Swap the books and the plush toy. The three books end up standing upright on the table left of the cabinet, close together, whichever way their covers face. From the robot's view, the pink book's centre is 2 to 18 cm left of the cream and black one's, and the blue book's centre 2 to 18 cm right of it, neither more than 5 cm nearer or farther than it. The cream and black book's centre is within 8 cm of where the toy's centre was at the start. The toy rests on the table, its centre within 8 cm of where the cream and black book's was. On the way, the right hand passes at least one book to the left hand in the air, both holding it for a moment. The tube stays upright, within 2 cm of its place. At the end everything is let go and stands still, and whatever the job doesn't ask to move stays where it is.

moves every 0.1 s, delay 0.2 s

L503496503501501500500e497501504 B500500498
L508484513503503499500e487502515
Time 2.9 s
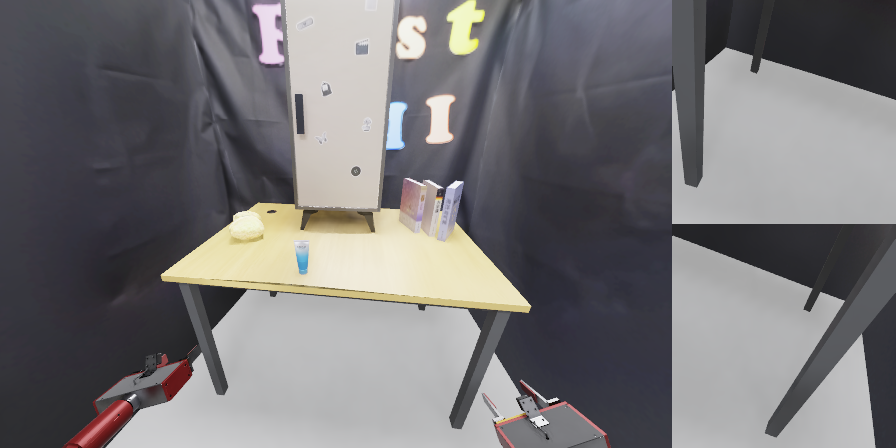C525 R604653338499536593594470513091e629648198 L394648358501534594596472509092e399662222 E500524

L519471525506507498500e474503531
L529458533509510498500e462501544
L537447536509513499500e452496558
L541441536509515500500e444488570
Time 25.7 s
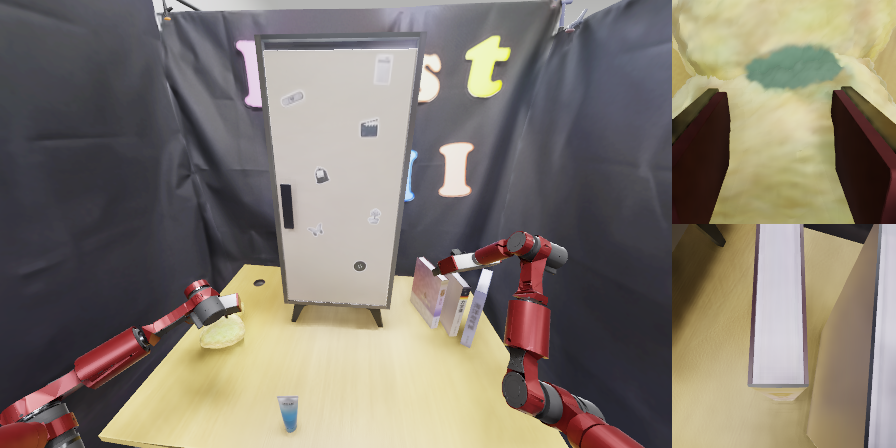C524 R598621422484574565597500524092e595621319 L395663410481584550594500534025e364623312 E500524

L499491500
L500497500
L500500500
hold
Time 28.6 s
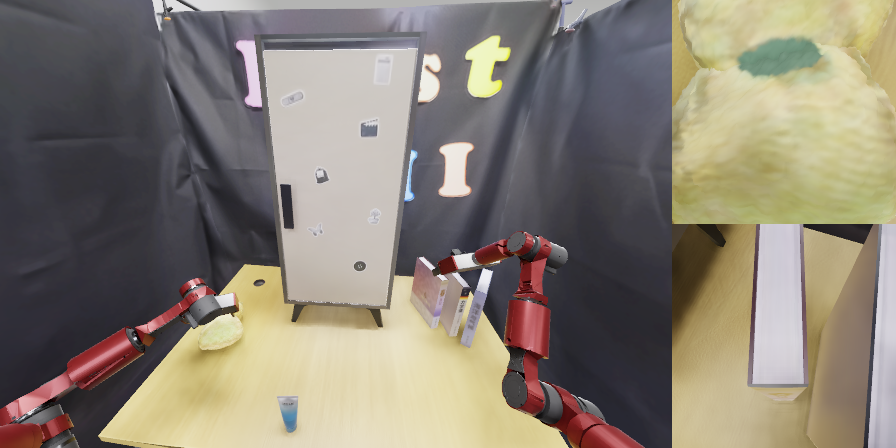C524 R599621422484574565597500524092e595621319 L395663407482585550594500534092e362623310 E500524

L499506500
L499506501
L499505501
L498504501
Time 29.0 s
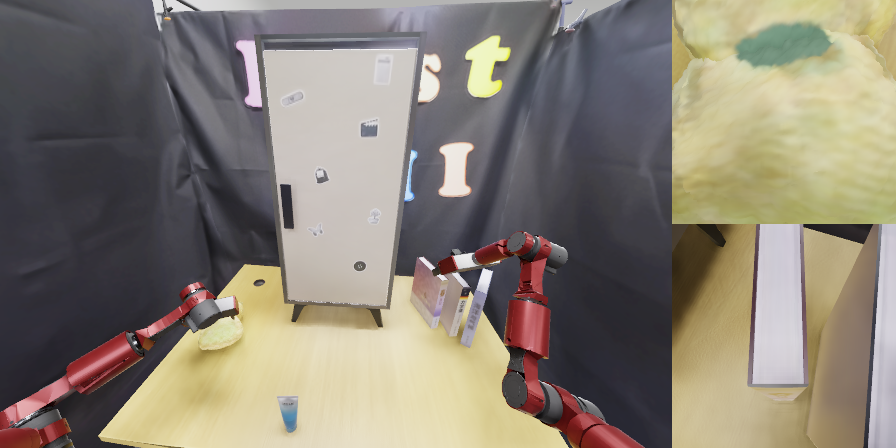C524 R599621422484574565597500524092e595621319 L394666407482585550594500534092e362625309 E500524

L499504501
L499504501500499500500
L499503501
L500503501
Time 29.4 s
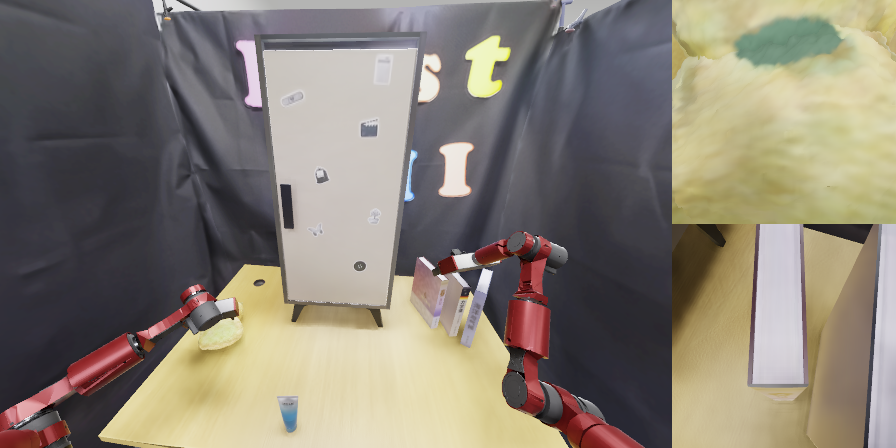C524 R599621422484574565597500524092e595621319 L393668407481585550594500535092e362625309 E500524

L500503501
L499502501
L499502501
L500502501
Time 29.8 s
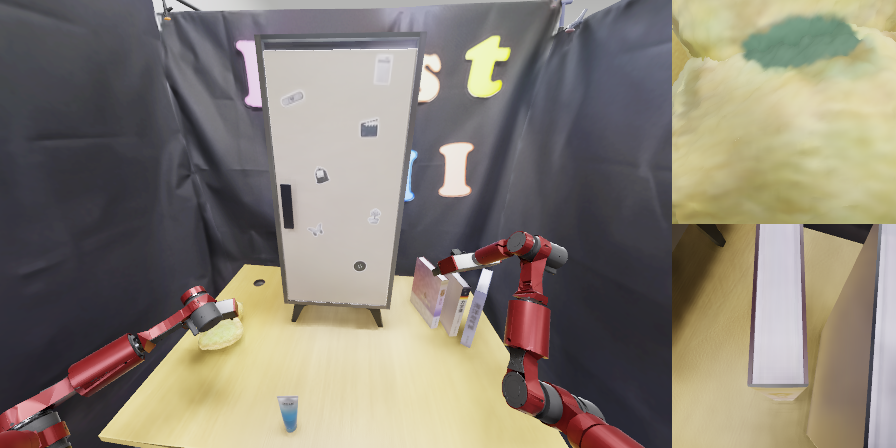C524 R599621422484574565597500524092e595621319 L392669408481585550594500535092e362625309 E500524

L500502501
L499502501
L499502501
L500502501
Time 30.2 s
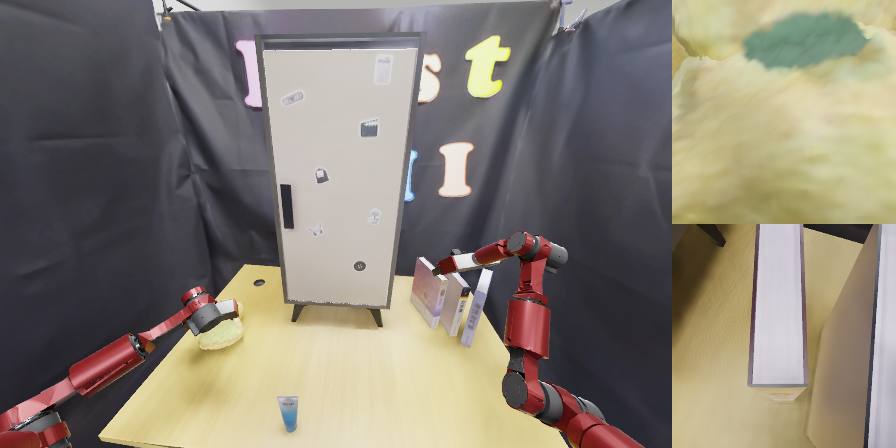C524 R599621422484574565597500524092e595621319 L392670408481585550593500536092e362625309 E500524

L500502501
L499502501
L499502501
hold
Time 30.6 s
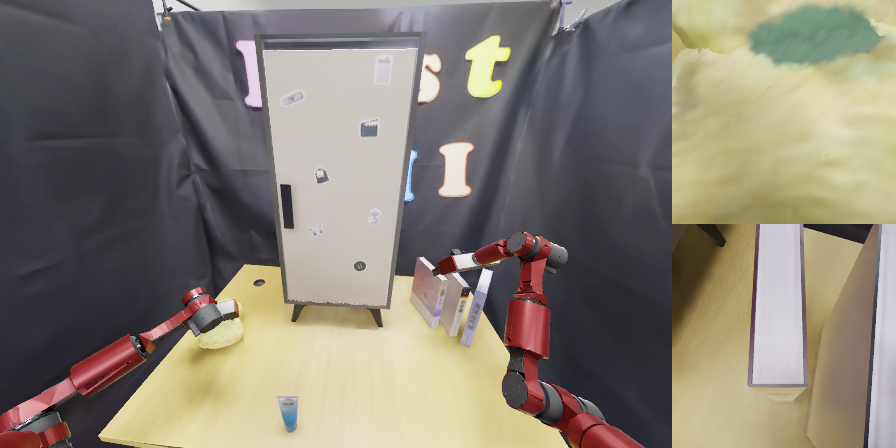C524 R599621422484574565597500524092e595621319 L392671409481585550593500536092e363626309 E500524

L500501500500500500460
L500501499500500500460
L500500499500500500460
L500500500500500500460
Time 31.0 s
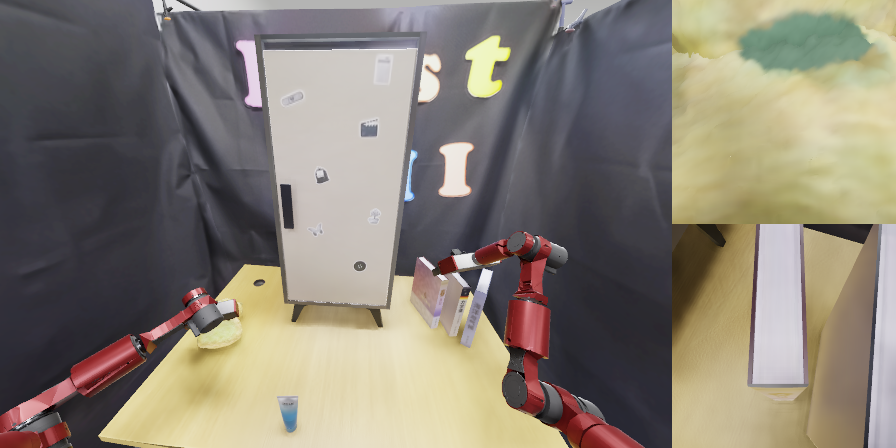C524 R599621422484574565597500524092e595621319 L392671409481584550593500536056e363626309 E500524

L500500500500500500463
L500500500500500500471
L500500500500500500471
L500499500500500500471
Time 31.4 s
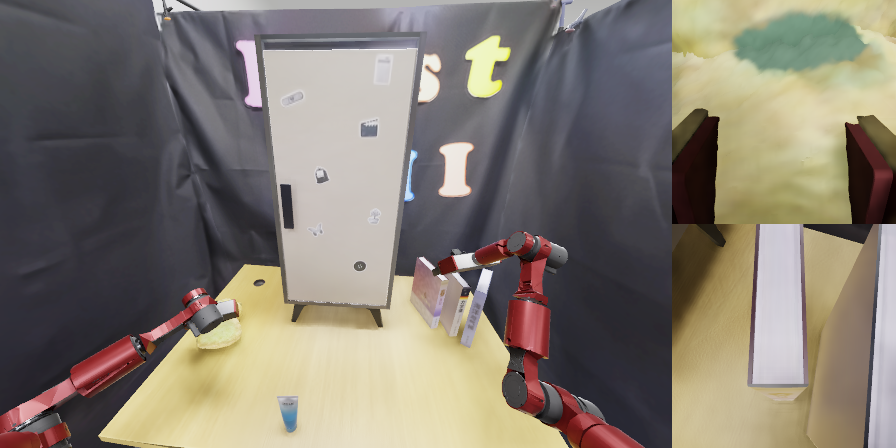C524 R599621422484574565597500524092e595621319 L392671409481584550593500536030e363626309 E500524

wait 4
L500494500
L500488500
L500486500
L500486500
L500486501
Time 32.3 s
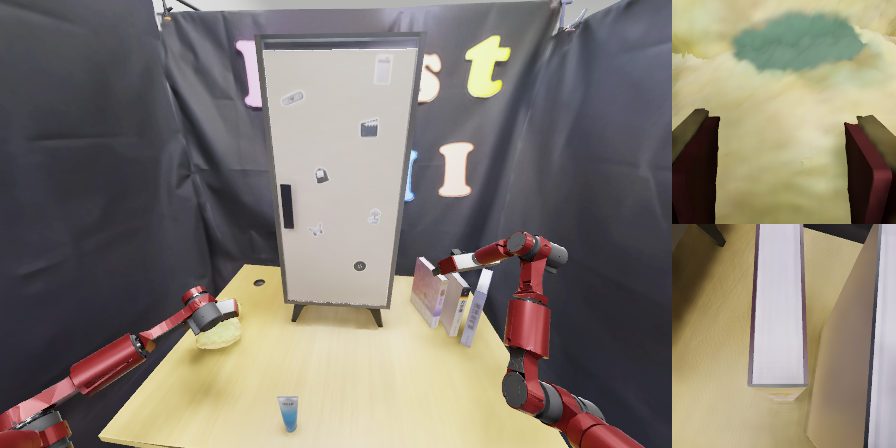C524 R599621422484574565597500524092e595621319 L393669408481585549593500536029e363625309 E500524

L500485501
L500485501
L500486500
L500492500
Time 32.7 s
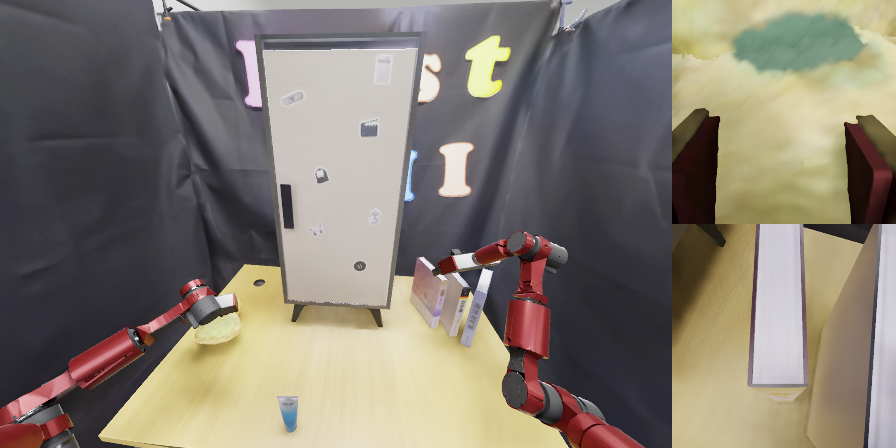C524 R599621422484574565597500524092e595621319 L393663409481585550594500535030e362623311 E500524

L500497501
hold
hold
hold
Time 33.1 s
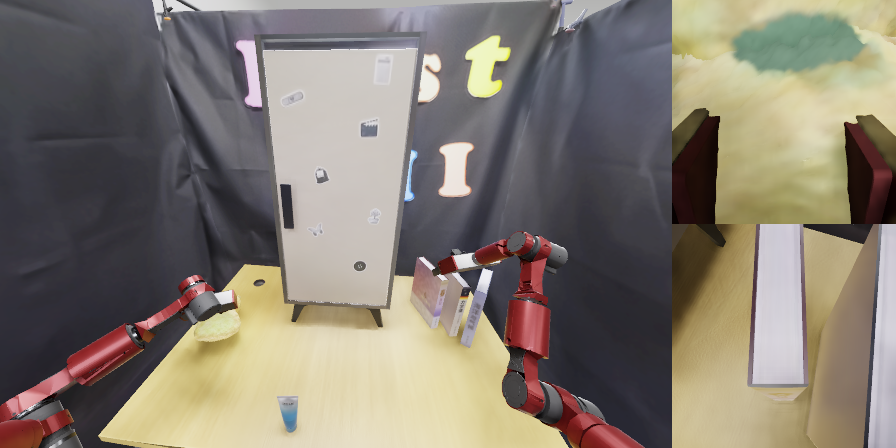C524 R599621422484574565597500524092e595621319 L393661409481585550594500535030e362622311 E500524

hold
L502499499499502500490e500500500
L507499495498506500490e500501498
L514498490497511499490e499504496
L519497486496517499490e498505494
L523497482496521499490e497507492
L526495479497524499490e497508491
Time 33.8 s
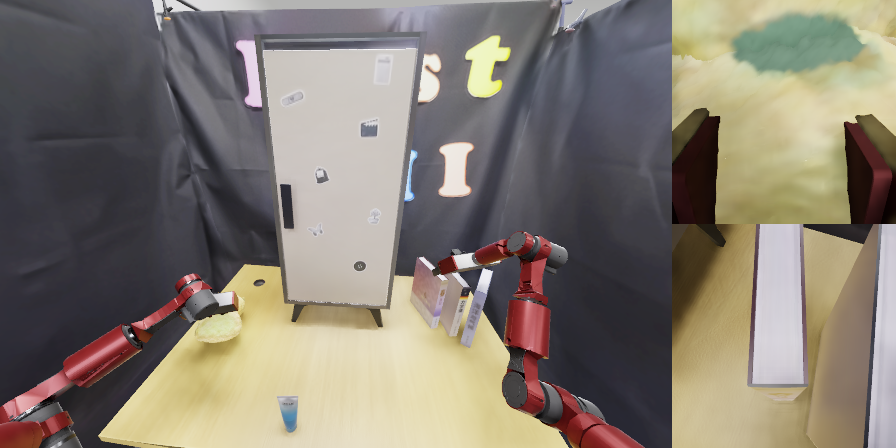C524 R599621422484574565597500524092e595621319 L397660406488586549598501522029e362623310 E500524

L526493477497526499490e498508491
L525491476499526499490e498508491
L524489477501525499490e497507491
L521489478501523500490e498506492
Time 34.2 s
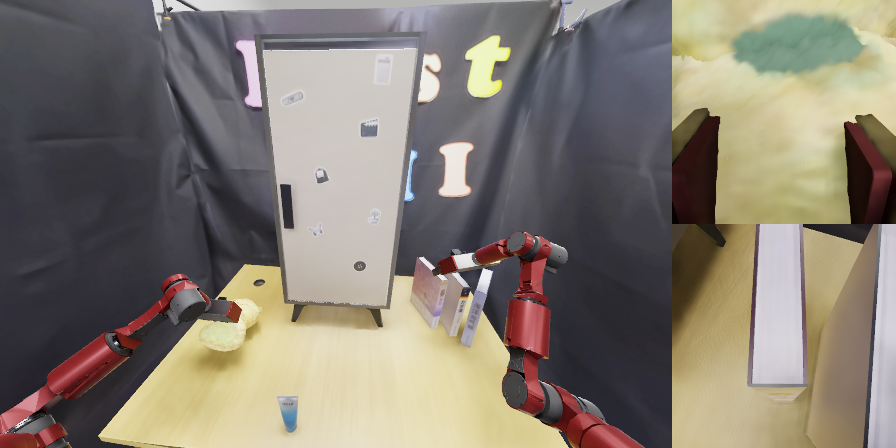C524 R599621422484574565597500524092e595621319 L410657395510589545598500479029e361627306 E500524

L517490481501520500490e499505494
L513492486502515499490e499504494
L508495492501508499490e499503496
L502499497e500500499
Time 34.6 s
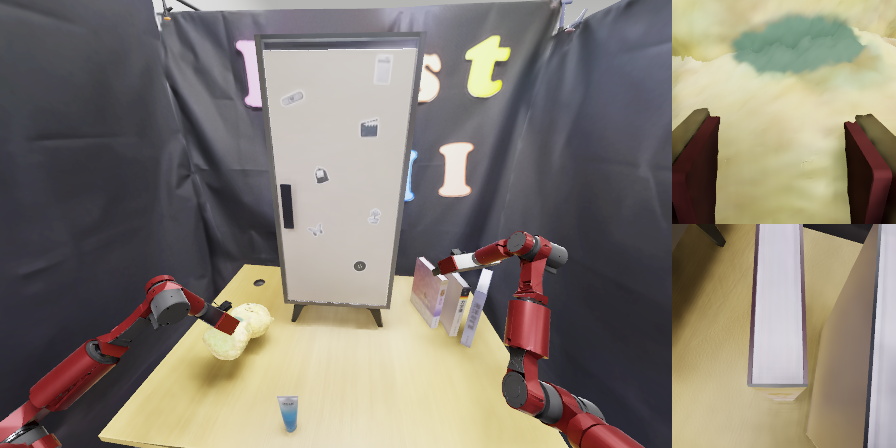C524 R599621422484574565597500524092e595621319 L417653388522588542588501452029e360629304 E500524

hold
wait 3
L512502499500503500490e506502502
L543511495499512499490e523506508
L582519489498523498490e543509514
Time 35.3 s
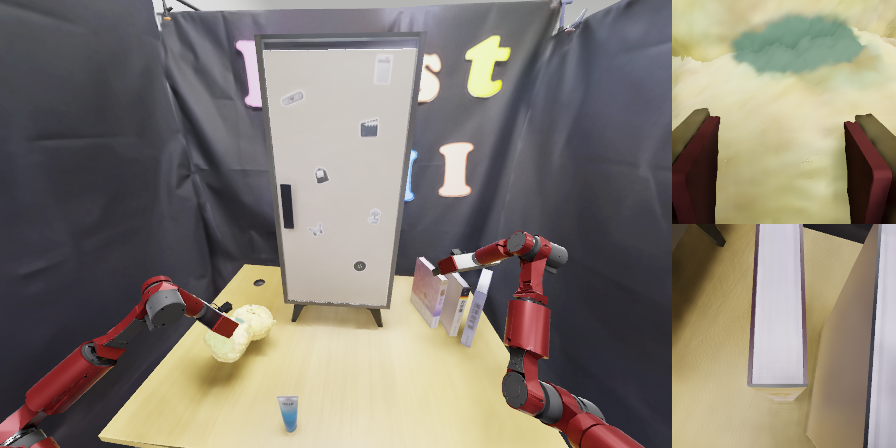C524 R598621422484574565597500524092e595621319 L419652386525587542585501447029e364630304 E500524

L611520480498530497490e560509519
L627514471499535497490e572506519
L629505463501536497490e574500517
L616498459503532497490e568496512
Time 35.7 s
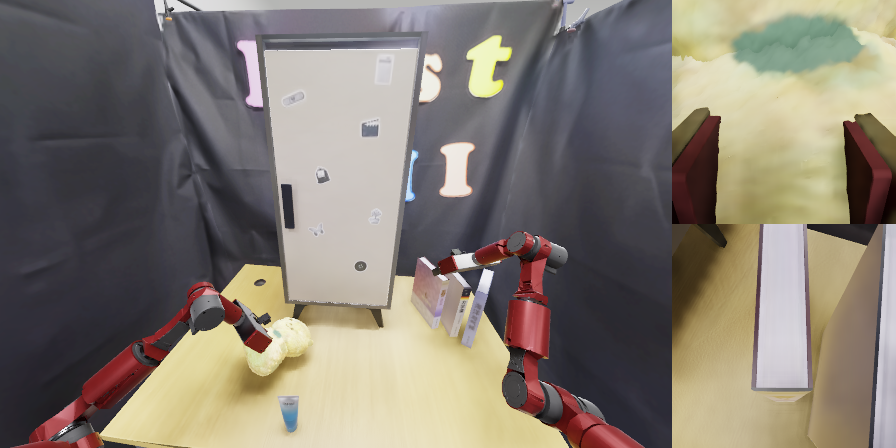C524 R599621422484574565597500524092e595621319 L462661377542588524554497416029e383633309 E500524

L591493464504526497490e555494507
L554494476503516498490e534495503
L521496490501506499490e513498501
L504499499
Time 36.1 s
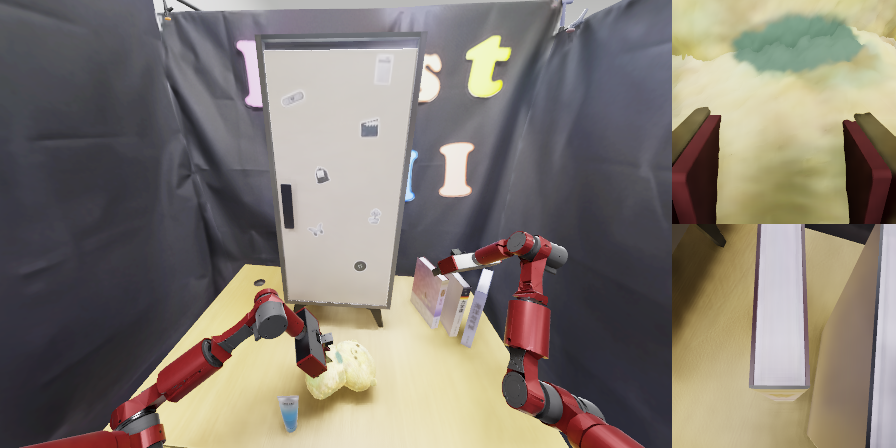C524 R599621422484574565597500524092e595621319 L503660362552585509517500401029e406632313 E500524

hold
hold
hold
R500499500500500500460 L500502500
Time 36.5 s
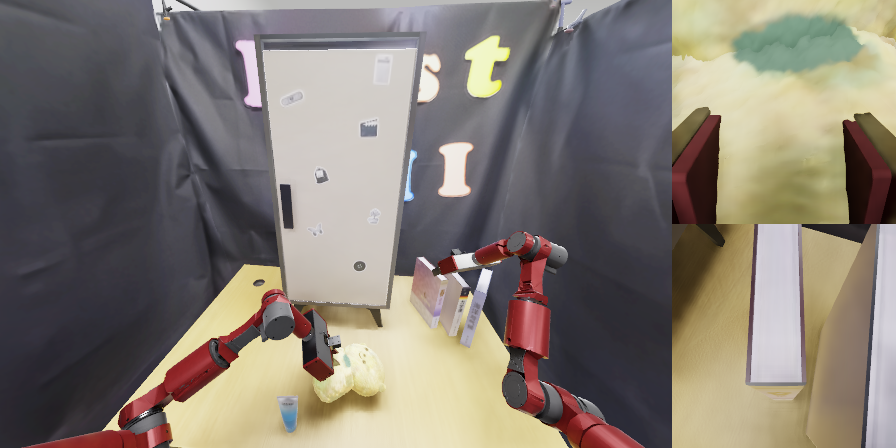C524 R599621422484574565597500524092e595621319 L503660362552585509517500401029e408632313 E500524

R500499500500500500460 L500506500
R499504502500500499477 L500508500
R497508505500500499489 L500508500
R497509506 L500507500
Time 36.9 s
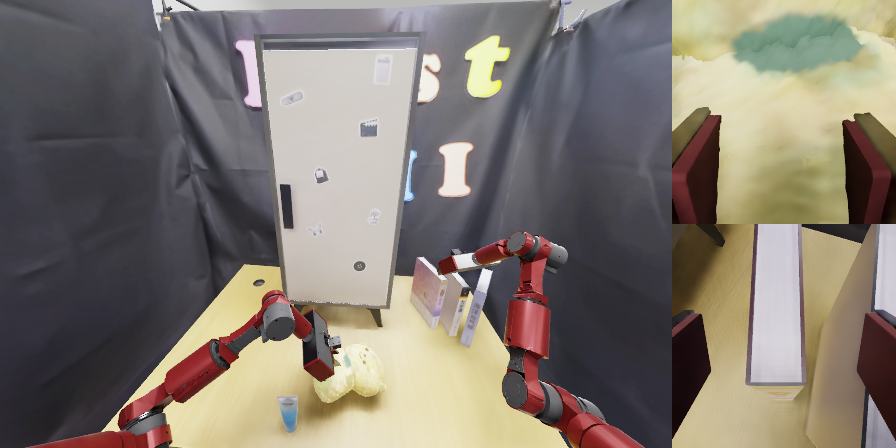C524 R599622422484574565597499524048e595621319 L503661362553585509516500401029e408632313 E500524

R497509505 L500507499
R497509505 L500507499e504506493
R498509506 L500507500e505506493
R498509506 L500508500
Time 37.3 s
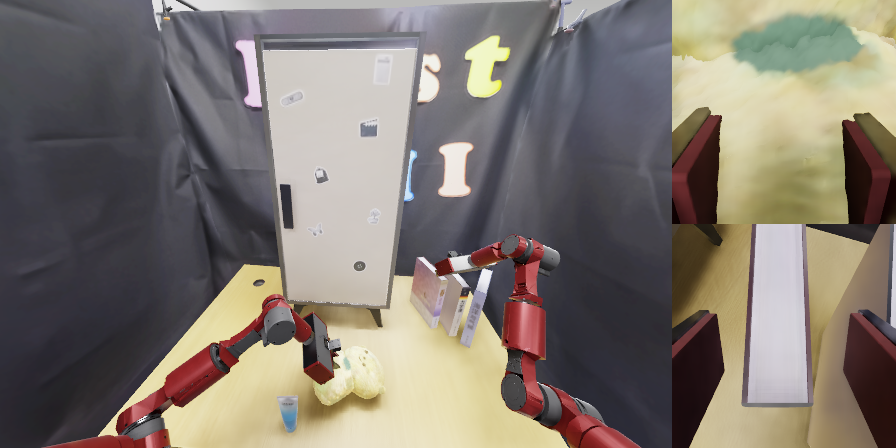C524 R598625424485574566597499524045e595622318 L503664362553585509517500401029e408634312 E500524

R498509506 L500507500
R498510506 L500507500
R498510506 L500508500
R498509506 L500507499
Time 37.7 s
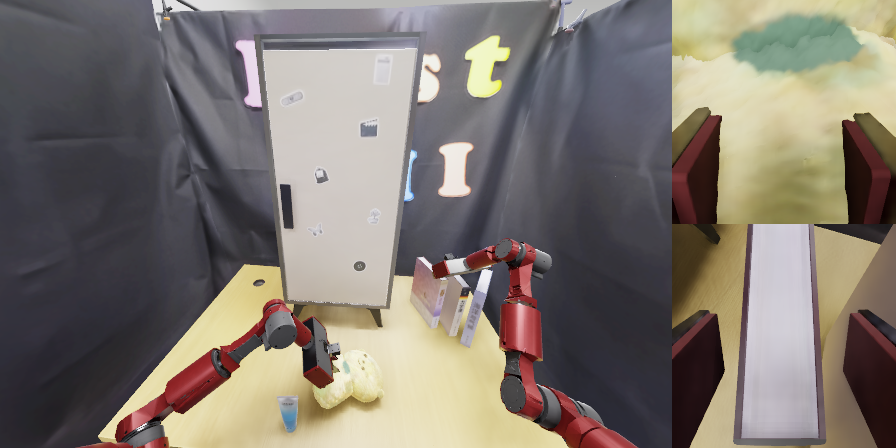C524 R597629427485574566597499524045e594623318 L503668362552585509517500401029e409636310 E500524

R498509506 L500506499
R499509506 L500505500
R499509506 L500505500
R499505503499500500460 L500503500500500500538
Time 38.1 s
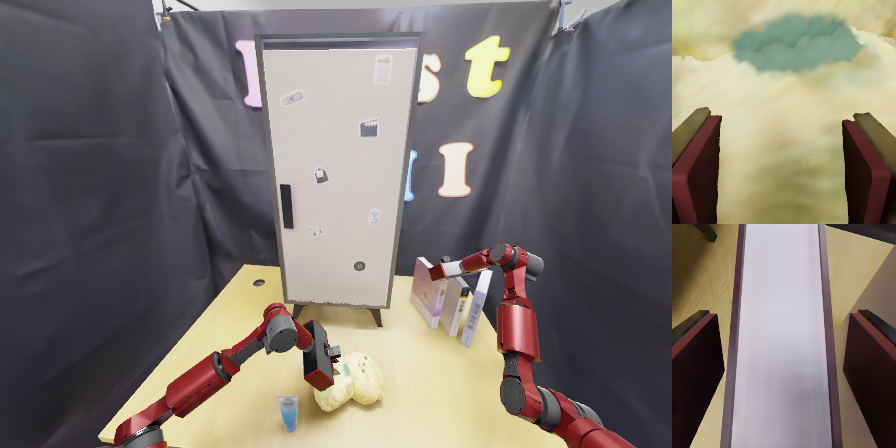C524 R596634430485574565597499524045e594623317 L503670362553584509517500401029e409637308 E500524

R499501500499500500460 L500501500500500500538
R500500500500500500471 L500500500500500500524
R500500500500500500471
R500499500500500500471
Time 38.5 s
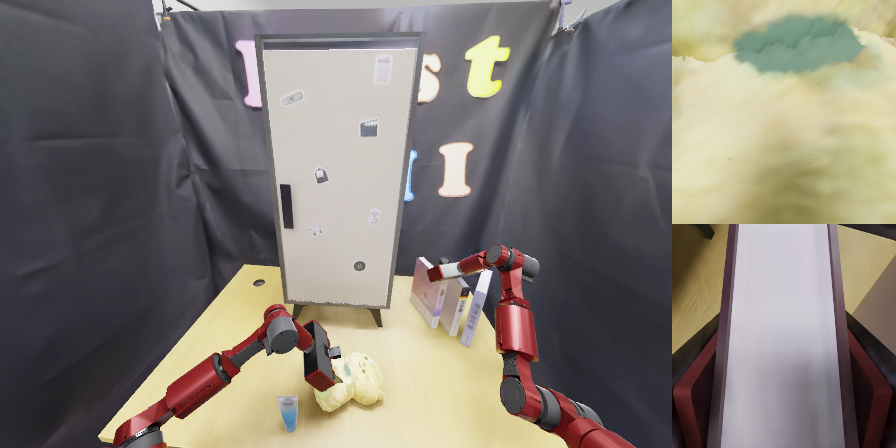C524 R596636431485574565597499524029e594623318 L504671362553584509517500401066e409637308 E500524

hold
R500494500 L498494499500500500526
R500489500 L496489499500500500526
R500487498 L496487500
R499486495 L497486500e503498502
